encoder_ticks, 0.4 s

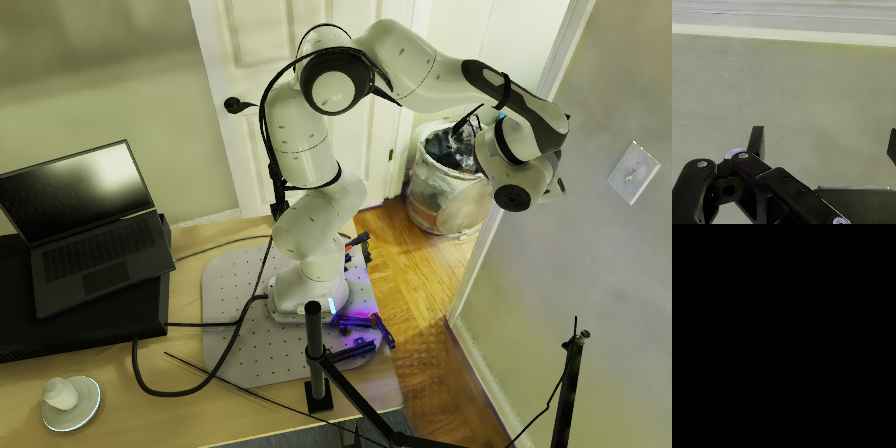R joints -49 -15 44 -140 115 121 -40, 604 109 327, 72 67 -19, 12 16 98, 84. Camera -94 -653 1073, 12 62 -78, 98 -19 0
1489,1881,2545,456,3355,3429,1592,84

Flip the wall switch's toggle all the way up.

1387,1858,2586,415,3609,3467,1475,84
